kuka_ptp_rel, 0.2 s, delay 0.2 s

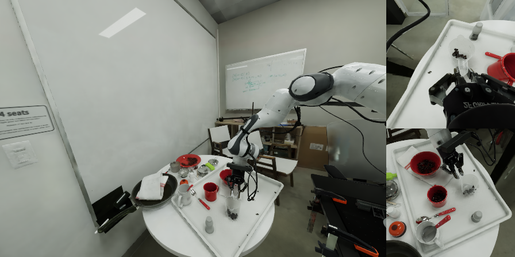R joints -34 59 18 -102 31 136 37, 542 -46 71, -5 64 -76, 100 7 0, 24. Camera 391 557 658, 55 -79 -26, -83 -55 -7

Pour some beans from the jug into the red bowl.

GRIP(5.8)
